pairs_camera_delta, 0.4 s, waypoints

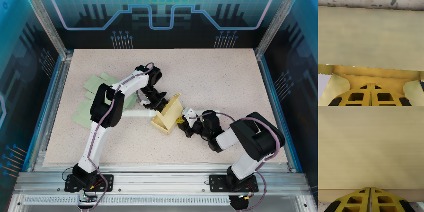R 92 72 1002, -76 -24 61, 56 -71 42, 0. L 37 33 1004, 58 73 36, 57 -68 47, 0. Camera 946, 0 -50 -86

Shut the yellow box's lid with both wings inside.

R: position x=+1 y=+2 z=+5 rotation rx=-0.2 ry=+1.1 rz=+0.2 | L: position x=+8 y=-9 z=-16 rotation rx=+2.6 ry=+1.3 rz=-1.3 grip=+14
